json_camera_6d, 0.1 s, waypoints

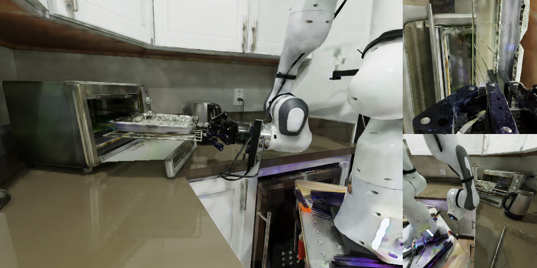R -6 -16 630, -99 -11 -1, 11 -97 -20, 9. Camera 264, 1 -97 -23
{"arm": {"position": [-0.006, -0.016, 0.630], "rotation": [-0.008, 0.203, -0.979, 0.110, -0.973, -0.203], "gripper": 0.009}}

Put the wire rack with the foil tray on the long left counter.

{"arm": {"position": [0.019, -0.009, 0.570], "rotation": [0.131, 0.226, -0.965, 0.120, -0.970, -0.211], "gripper": 0.000}}
